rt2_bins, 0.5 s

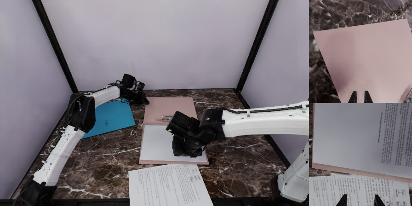R 177 -84 103, 32 22 -92, 2 -97 -23, 35. L 567 63 34, 31 -66 -68, -36 -75 56, 10. Camera -185 2 657, 77 1 -64, 0 -100 -2

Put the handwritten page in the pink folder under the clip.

0 99 89 121 105 109 138 148 96 130 146 142 156 139 237
